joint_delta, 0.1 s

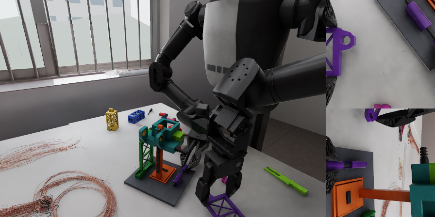R joints 146 -152 -68 -97 -42 -22 -68, 306 45 28, 86 35 -38, 38 -92 0, 13. L joints 95 129 61 -122 18 54 -39, 346 210 34, 0 -2 -100, -97 25 -1, 73. Camera 712 435 479, -57 -73 -38, -79 61 1

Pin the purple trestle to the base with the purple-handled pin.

R513512511487522493484487 L490335524444511358527487
